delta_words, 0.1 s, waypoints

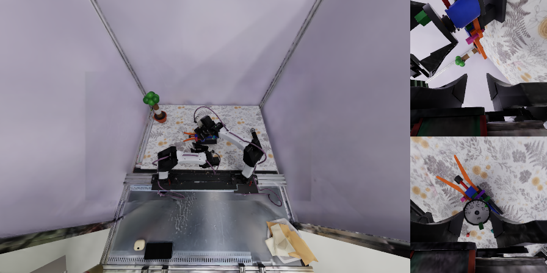R -20 814 490, -49 76 43, 66 0 75, 70. L -87 820 385, -31 39 87, -26 84 -47, 50. Camera 972, 0 87 50, 100 0 0

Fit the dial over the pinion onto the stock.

R down 5 tipaway 0 close 42 L right 0 tipaway 0 open 1
